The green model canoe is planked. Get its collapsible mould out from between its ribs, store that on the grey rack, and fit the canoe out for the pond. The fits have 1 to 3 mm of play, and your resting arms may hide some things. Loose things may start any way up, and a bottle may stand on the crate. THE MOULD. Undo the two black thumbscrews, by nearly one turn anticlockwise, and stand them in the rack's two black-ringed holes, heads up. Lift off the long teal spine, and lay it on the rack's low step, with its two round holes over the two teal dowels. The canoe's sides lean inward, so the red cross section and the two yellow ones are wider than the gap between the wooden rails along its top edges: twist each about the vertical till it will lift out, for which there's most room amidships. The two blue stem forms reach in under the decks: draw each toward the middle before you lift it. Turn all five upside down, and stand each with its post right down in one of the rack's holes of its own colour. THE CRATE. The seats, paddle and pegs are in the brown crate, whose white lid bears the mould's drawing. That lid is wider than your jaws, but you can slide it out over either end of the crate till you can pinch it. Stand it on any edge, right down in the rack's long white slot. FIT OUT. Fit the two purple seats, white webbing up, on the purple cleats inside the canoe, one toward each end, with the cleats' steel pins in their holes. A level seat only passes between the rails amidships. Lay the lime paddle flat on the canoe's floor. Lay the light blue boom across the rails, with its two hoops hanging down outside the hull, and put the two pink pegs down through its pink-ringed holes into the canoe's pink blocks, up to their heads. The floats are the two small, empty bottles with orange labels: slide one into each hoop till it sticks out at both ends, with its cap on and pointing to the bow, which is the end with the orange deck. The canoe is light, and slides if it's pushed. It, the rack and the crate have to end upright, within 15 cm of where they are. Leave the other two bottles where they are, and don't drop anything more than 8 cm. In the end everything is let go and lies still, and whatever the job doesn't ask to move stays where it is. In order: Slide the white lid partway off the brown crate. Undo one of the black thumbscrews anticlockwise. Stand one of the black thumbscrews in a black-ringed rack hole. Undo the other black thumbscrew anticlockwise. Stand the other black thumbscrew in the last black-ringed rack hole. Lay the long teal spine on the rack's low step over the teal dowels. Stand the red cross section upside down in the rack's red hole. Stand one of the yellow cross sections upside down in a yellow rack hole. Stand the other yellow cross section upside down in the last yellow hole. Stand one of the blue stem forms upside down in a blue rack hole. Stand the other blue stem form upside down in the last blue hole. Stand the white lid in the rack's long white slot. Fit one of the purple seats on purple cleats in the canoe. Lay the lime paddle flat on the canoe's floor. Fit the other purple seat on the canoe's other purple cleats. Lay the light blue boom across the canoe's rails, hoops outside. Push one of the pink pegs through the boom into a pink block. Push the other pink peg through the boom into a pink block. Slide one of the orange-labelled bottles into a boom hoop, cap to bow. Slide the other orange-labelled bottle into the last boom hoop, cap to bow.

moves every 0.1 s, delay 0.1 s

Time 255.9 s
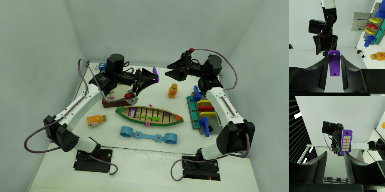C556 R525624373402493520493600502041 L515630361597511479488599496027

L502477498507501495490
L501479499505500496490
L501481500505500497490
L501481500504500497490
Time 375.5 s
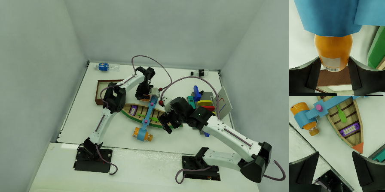C556 R534693338460582540570500571082 L495728405509600499472502404060

L500497501
L500497501
L502497501
L504497501500501500490
L506497501500502500490
L509497502
L511498502501503499490
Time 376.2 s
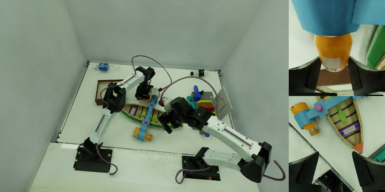C556 R534693338460582540570500571082 L495727405509600499472502404060

L511502501500504500490
L510505500499503501490
L510505501499503501490
L509506501
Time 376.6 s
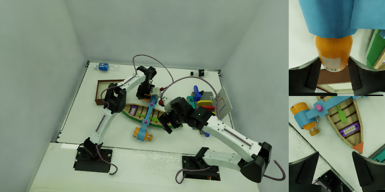C556 R534693338460582540570500571082 L498726404509600500470502405060

L507506500
L506506500
L507505501
L507505502
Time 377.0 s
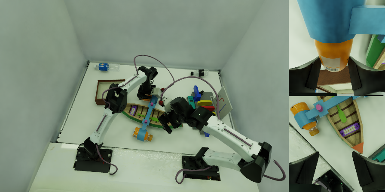C556 R534693338460582540570500571082 L499726404509600499469502405060

L508505502
L507506501
L507506501
L507506500
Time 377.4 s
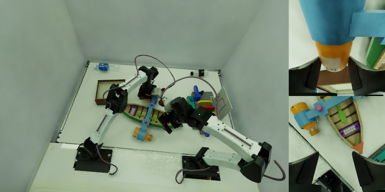C556 R534693338460582540570500571082 L500726404509600499468502405060

L508506500
L508505500
L508505501
L507505501
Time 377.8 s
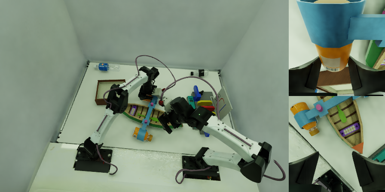C556 R534693338460582540570500571082 L501726403509600499468502405060

L506505502
L505505502
L505505502
L505505502
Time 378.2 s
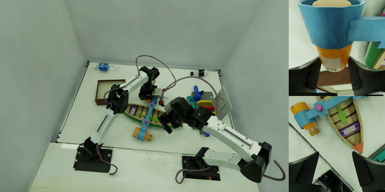C556 R534693338460582540570500571082 L501726403509600498468501405060

L504504502
L502503501
hold
hold
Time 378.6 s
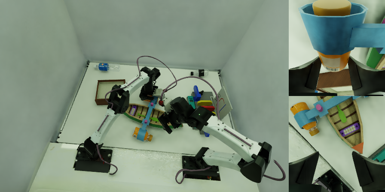C556 R534693338460582540570500571082 L503728403509600498468501405060

hold
L500500500
L502500499
L504500498
L506500498
L508500497
L508501497
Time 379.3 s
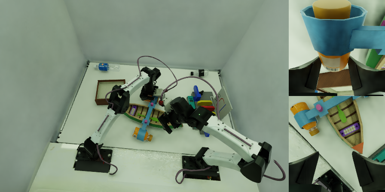C556 R534693338460582540570500571082 L504727403509600499468502405060

L508500497
L507500497
L507500497
L506500496
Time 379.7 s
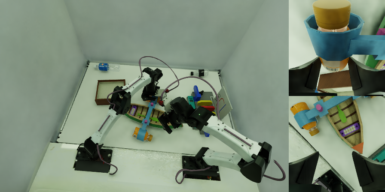C556 R534693338460582540570500571082 L506728402509600499468502405060

L507500497
L507500497
L507500497
L506500496
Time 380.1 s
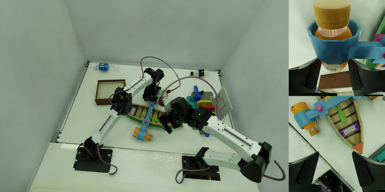C556 R534693338460582540570500571082 L508727402509600499468502405060

L504500497
L502501498
hold
hold
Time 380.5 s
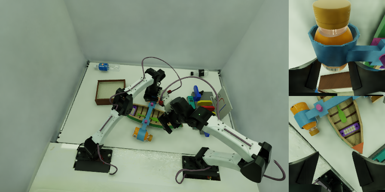C556 R534693338460582540570500571082 L510727401509600499468501405060

hold
L500501500500501500514
L500501500500501500514
L500501500500501500513
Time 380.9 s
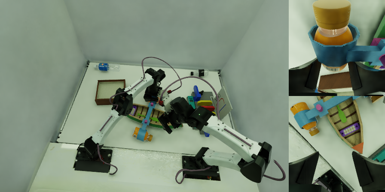C556 R534693338460582540570500571082 L510727401509600499468501405072

hold
hold
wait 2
L498494500500501498500
L496487500500501496500
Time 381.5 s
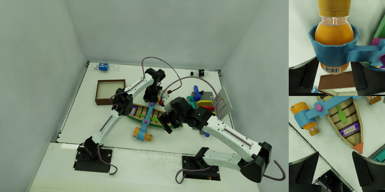C556 R534693338460582540570500571082 L510728401508600499468501405073

L494474501501500493500
L495455505504500487500
L495444508505500484500
L494438509505500482500
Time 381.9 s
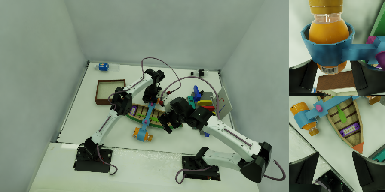C556 R534693338460582540570500571082 L508725399511599497467501405073

L493439510504500482500
L492445507503500483500
L488446499500500482500
L485442492498501480500
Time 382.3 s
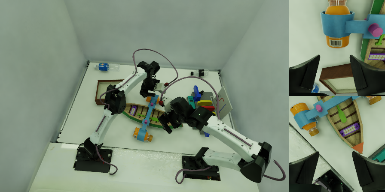C556 R534693338460582540570500571082 L506712402523597501469508405073

L481434485497501477500
L480429482496501475500
L481434480496502476500
L485443479495502478500
